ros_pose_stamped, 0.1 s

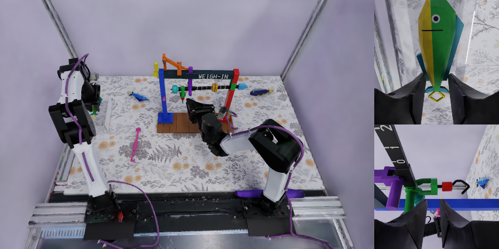R 402 -6 199, 98 17 -1, -1 2 -100, 20. L 449 439 107, 26 3 -97, 5 -100 -1, 31. Camera -199 42 899, 57 -4 -82, -3 -100 2
right_pose: {position: {x: 0.4023, y: -0.0061, z: 0.1989}, orientation: {x: -0.539, y: 0.461, z: -0.448, w: 0.544}}
right_gripper: {position: 0.0195}
left_pose: {position: {x: 0.4489, y: 0.4393, z: 0.1067}, orientation: {x: -0.991, y: -0.023, z: -0.130, w: 0.010}}
left_gripper: {position: 0.0311}

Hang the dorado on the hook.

right_pose: {position: {x: 0.4023, y: -0.0063, z: 0.1988}, orientation: {x: -0.540, y: 0.461, z: -0.447, w: 0.544}}
right_gripper: {position: 0.0184}
left_pose: {position: {x: 0.4471, y: 0.4409, z: 0.0987}, orientation: {x: -0.992, y: -0.025, z: -0.120, w: 0.010}}
left_gripper: {position: 0.0000}
